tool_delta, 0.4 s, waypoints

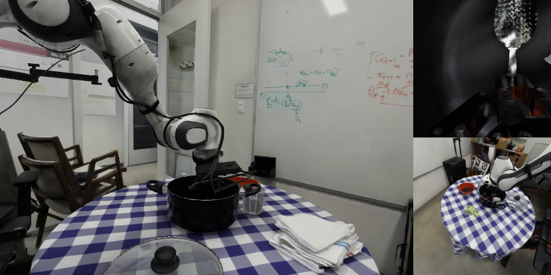R 13 315 677, 6 100 2, -94 6 -33, 14. Camera 338, 0 10 99, 100 -3 0

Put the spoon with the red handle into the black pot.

R501501499500500500486
